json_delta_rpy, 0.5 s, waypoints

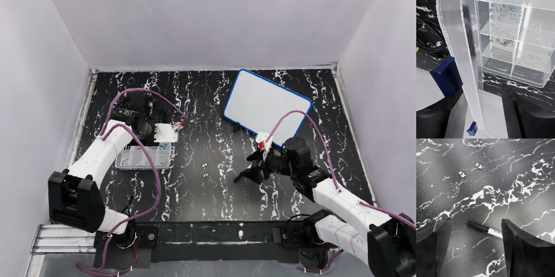R 213 -95 112, 37 85 -37, 90 -42 -7, 57. L 320 274 140, 39 0 -92, -92 4 -39, 39. Camera -182 29 957, 51 0 -86, 0 -100 -1

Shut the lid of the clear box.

{"right": {"position": {"x": 46.9, "y": 84.0, "z": 13.6}, "rotation": {"roll": -3.4, "pitch": -2.5, "yaw": 7.4}, "grip": 0.37}, "left": {"position": {"x": -36.4, "y": -0.8, "z": -18.4}, "rotation": {"roll": -1.1, "pitch": -18.8, "yaw": 1.5}, "grip": 0.30}}
